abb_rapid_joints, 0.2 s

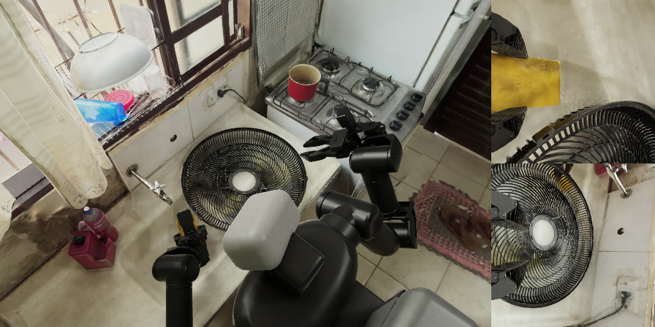R joints 23 -24 -70 -150 5 75 96, 267 -452 345, 75 30 -60, 35 -93 -2, 40. L joints -21 16 -39 -109 59 63 46, 461 -32 78, 60 -29 -74, -44 -90 0, 63. Camera -43 214 1265, 38 -43 -82, -75 -66 0
T_ROB_R: MoveAbsJ [22.7,-24.3,-70.3,-150.1,5.2,74.7,96.1], vmax, fine, tool0;
T_ROB_R: g_MoveTo 40.1;
T_ROB_L: MoveAbsJ [-21.0,15.7,-38.9,-108.9,59.1,62.9,45.9], vmax, fine, tool0;
T_ROB_L: g_MoveTo 63.1;

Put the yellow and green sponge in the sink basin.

T_ROB_R: g_MoveTo 39.5;
T_ROB_L: MoveAbsJ [-23.1,14.4,-45.0,-104.4,57.6,58.3,44.7], vmax, fine, tool0;
T_ROB_L: g_MoveTo 52.2;
